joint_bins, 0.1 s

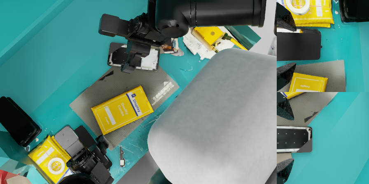R joints -44 -27 70 -85 -56 58 -8, 414 -47 41, 20 28 -94, 75 -66 -3, 90. L joints 24 32 -18 -116 64 42 49, 234 212 13, 35 3 -94, 8 -100 0, 76. Camera 136 86 1154, 13 -9 -99, -56 -83 0

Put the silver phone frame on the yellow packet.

129 131 131 135 132 123 132 248 131 130 133 118 135 132 135 235
